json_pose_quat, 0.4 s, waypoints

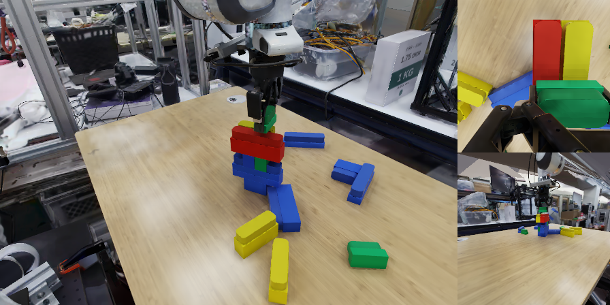R 608 41 192, -1 3 -100, 89 46 0, 63. Camera 233 -405 494, 43 71 -55, 83 -55 -6
{"arm": {"position": [0.608, 0.041, 0.192], "rotation": [0.012, -0.519, -0.855, -0.009], "gripper": 0.063}}

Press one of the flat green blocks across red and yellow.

{"arm": {"position": [0.608, 0.037, 0.196], "rotation": [0.005, -0.518, -0.855, -0.001], "gripper": 0.049}}
